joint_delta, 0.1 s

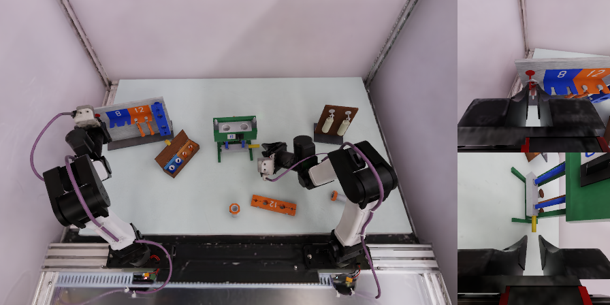R joints 20 105 31 46 -36 -79, 368 -96 57, 47 80 -37, 58 4 82, 26. L joints 29 95 36 51 17 3, 417 479 151, 97 19 -13, 19 -98 0, 13. Camera -179 16 960, 51 2 -86, 1 -100 -1

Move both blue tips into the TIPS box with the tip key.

R500500500500500500499 L498504498504487498487
